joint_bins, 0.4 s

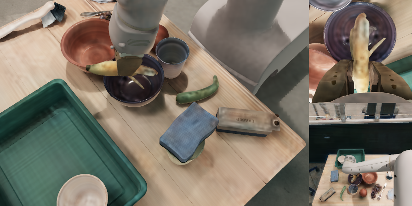R joints -4 48 63 94 -62 72 -70, 559 11 102, 23 -12 -97, 52 86 1, 29. Camera 731 315 597, -30 -34 -89, -74 67 0

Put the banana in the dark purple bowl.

129 132 127 129 124 126 130 14
